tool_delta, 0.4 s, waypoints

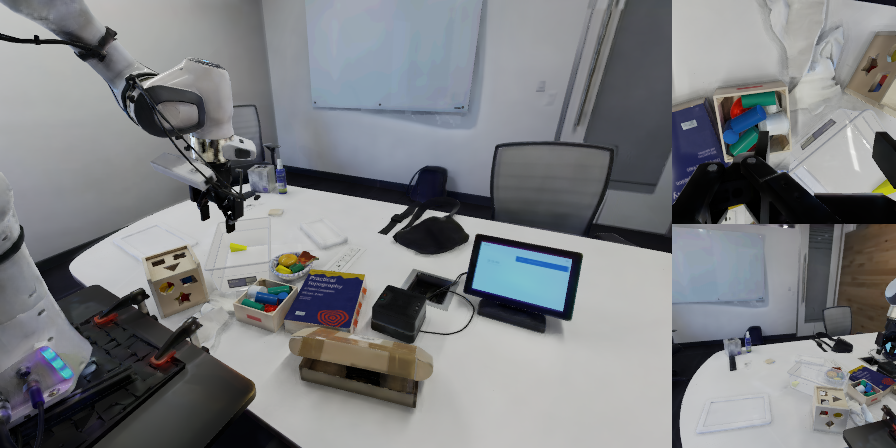R -290 337 682, -16 98 7, -86 -17 48, 76. Camera 660, -2 45 89, 100 4 0

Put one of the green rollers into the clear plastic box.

R459446666508496497499
